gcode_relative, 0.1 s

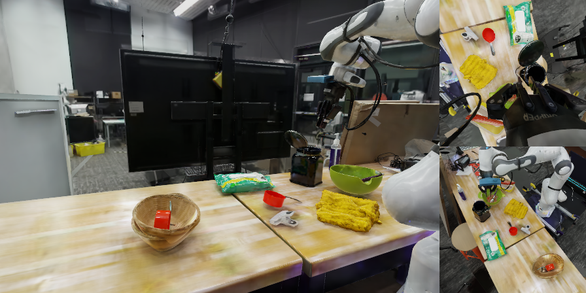R 443 -265 279, 23 15 -96, 84 -53 12, 27. Camera -55 590 352, 80 -57 -19, -58 -82 1

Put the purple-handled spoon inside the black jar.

G91 G1 X-31.4 Y-23.7 Z-0.2 A1.0 B1.0 C-8.5 S25.9
